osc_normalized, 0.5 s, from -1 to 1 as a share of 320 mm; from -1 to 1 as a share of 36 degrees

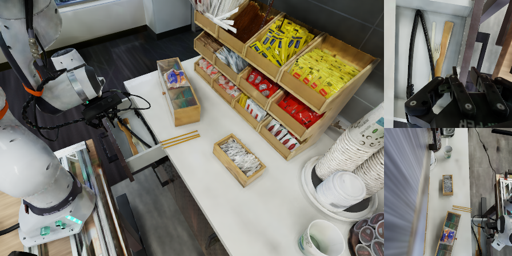R 185 273 8, 9 -11 -99, -98 -21 -7, 31. Camera 226 -392 708, 29 55 -78, 88 -47 0

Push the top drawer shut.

[-0.252, 0.141, -0.200, -0.190, -0.255, -0.188, 0.32]
